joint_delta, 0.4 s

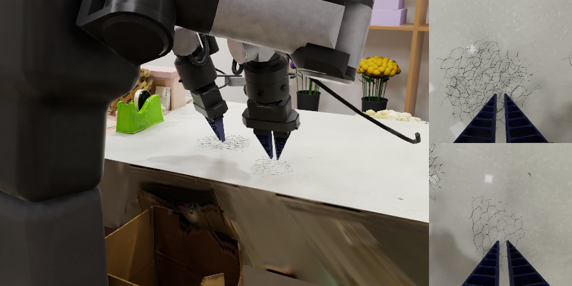R joints -63 -60 58 -109 -58 73 -37, 440 -174 39, 40 9 -91, 22 -98 0, 13. L joints -64 24 -40 -75 45 80 71, 512 22 27, 35 -21 -91, -51 -86 0, 13. Camera -507 -697 400, 77 56 -30, 59 -81 0

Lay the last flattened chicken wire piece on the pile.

R506492499494502497503503 L488505508487508520494501
